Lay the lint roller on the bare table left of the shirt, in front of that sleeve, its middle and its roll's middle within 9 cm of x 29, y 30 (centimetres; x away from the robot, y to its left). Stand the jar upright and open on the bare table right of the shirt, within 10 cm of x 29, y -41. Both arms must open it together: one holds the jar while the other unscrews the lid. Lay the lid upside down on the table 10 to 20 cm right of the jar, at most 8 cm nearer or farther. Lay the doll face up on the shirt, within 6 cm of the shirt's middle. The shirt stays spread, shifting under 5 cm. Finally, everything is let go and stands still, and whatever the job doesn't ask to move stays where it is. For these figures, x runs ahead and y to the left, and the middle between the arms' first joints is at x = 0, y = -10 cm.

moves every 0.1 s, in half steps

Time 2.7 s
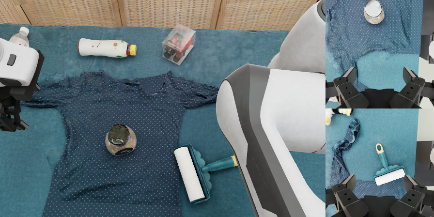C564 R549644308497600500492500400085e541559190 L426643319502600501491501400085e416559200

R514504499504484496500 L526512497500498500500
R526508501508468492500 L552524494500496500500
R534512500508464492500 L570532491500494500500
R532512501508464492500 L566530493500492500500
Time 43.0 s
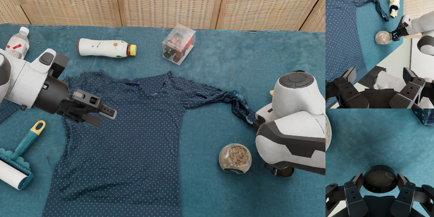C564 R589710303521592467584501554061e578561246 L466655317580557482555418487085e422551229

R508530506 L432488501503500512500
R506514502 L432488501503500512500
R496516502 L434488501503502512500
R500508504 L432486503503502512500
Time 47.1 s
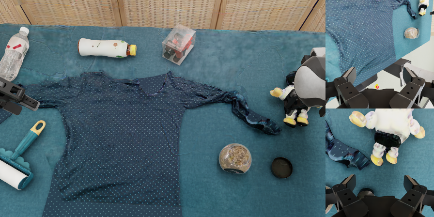C564 R603689337503599488600496494085e583563244 L424648320563577485575436482085e421551225

R518502551512524501500
R518504539510518502500e530522507
R511504524506510502500
R507502520504508500500
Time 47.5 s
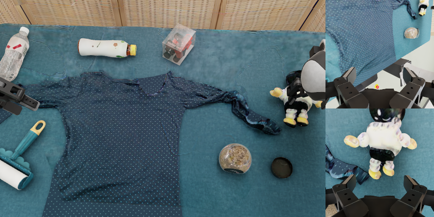C564 R606689344501600494598498482085e588567246 L424648320563577485575436482085e421551225

R507500522504510500500
R509500524506510500500
R509504520506508500500
R509502516504508500500
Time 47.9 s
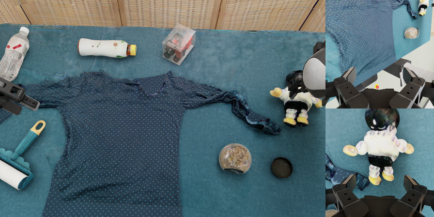C564 R607689347501600497597499476085e589568247 L424648320563577485575436482085e421551225

R505502516504508500500
R505502518504508500500
R507502514504506500500
R504502510
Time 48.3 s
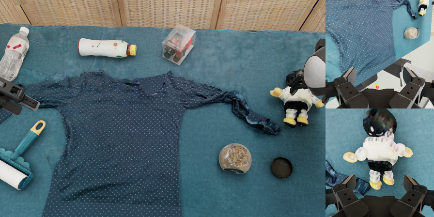C564 R608689350500600499596499472085e589569248 L424648320563577485575436482085e421551225

R502502506
hold
hold
hold
hold
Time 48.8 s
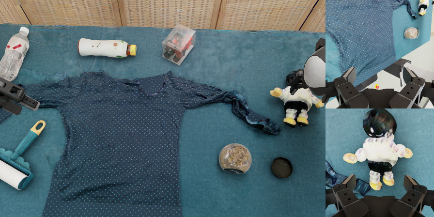C564 R608689350500600499596499472085e590569248 L424648320563577485575436482085e421551225

hold
hold
hold
R502524498500506500500
R502548496500510500500
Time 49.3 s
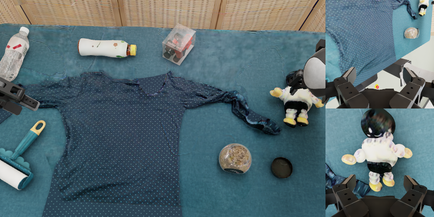C564 R608692350500600499595499469085e591570249 L424648320563577485575436482085e421551225

R502564496500508500500
R502560498502506500500
R502554500
R500556502
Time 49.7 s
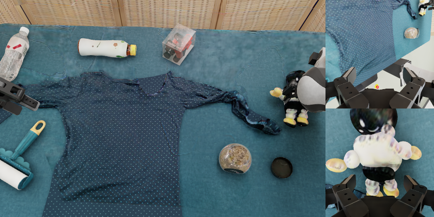C564 R608703350500600500594500465085e595575252 L424648320563577485575436482085e421551225

R500546502
R504530502e520524507
R504514502e514514501
R500508500
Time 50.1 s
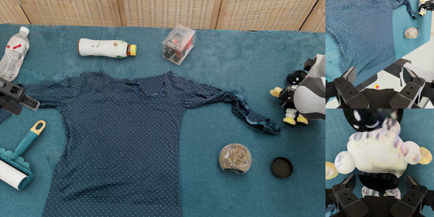C564 R608711350500600500594500465085e599580255 L424648320563577485575436482085e421551225

R500502500498500500460
R500498500498500500460
R502498500500500500460
R500500500500500500460
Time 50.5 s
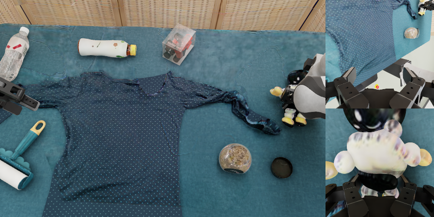C564 R609711350500600499594499465063e599580255 L424648320563577485575436482085e421551225

R500500498500500500460
R498500498500500500460
R500460498500500500460
R500420498
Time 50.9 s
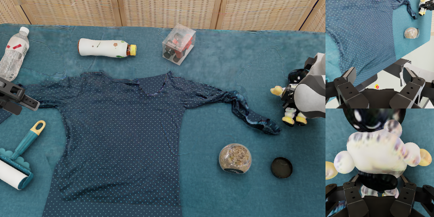C564 R609707350500600500594500465063e598579254 L424648320563577485575436482085e421551225

R500430498
R498476496
R496514498
R504506502
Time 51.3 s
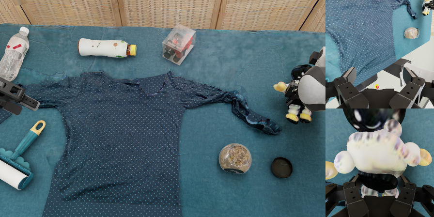C564 R608702349500600499594500465063e596575251 L424648320563577485575436482085e421551225

R504492506
R500494504
hold
hold
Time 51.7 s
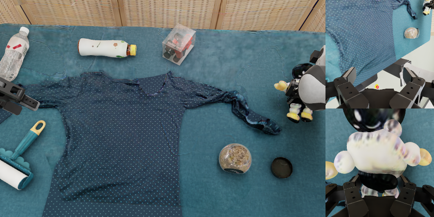C564 R609701350501600499594499465063e595574251 L424648320563577485575436482085e421551225

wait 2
R472474501
R446450500500498500490
R428458495498496500490
R428486491498496500490
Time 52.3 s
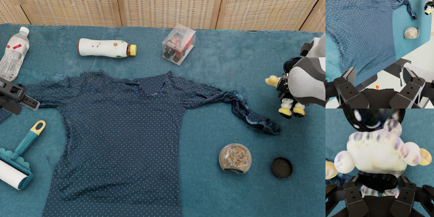C564 R597694350501600499595499467063e589569250 L424648320563577485575436482085e421551225

R434508495
R436504497502496500490
R434496499e488492501
R432498497500496498490e490494502
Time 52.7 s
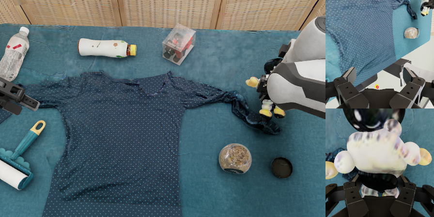C564 R583695350500600500595500470062e586568251 L424648320563577485575436482085e421551225

R434500497
R434500497500496500490
R432500499
R432500497500496498490
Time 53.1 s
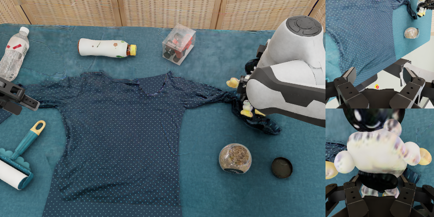C564 R568695349500600499596500473062e583566253 L424648320563577485575436482085e421551225

R434500497
R434498497500496500490
R434500495e492500508
R432500491500496500490e492500508
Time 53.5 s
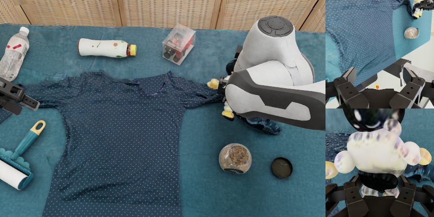C564 R554695349500600499597500476062e580566255 L424648320563577485575436482085e421551225

R434500491
R433500489500496498490
R435500487
R437500485500496498490
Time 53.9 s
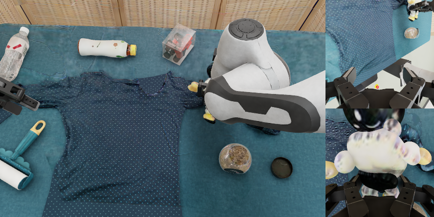C564 R539695346500600499598500479062e577565257 L424648320563577485575436482085e421551225

R437500481
R437500479500496500490
R435500477e488496505
R437500475502496500490
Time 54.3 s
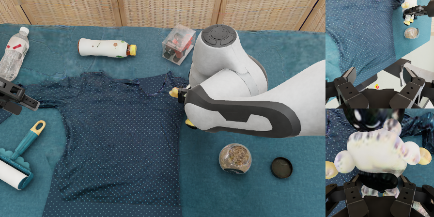C564 R525695342500600499598500482062e573564259 L424648320563577485575436482085e421551225

R439500475
R439502473500496500490
R439500475
R437498475500496498490
